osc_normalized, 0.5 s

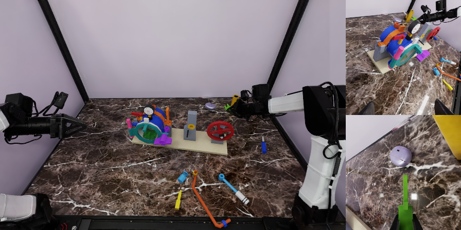R 511 -293 83, 64 49 -59, 1 -77 -63, 13. L 264 323 221, 43 -82 -38, -72 -56 41, 71. Camera -173 -25 634, 76 3 -65, 2 -100 -2

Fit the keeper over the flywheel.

[-0.108, 0.106, 0.171, 0.318, 0.421, -0.196, 1.00, 0.000, 0.000, 0.000, 0.000, 0.000, 0.000, -0.48]
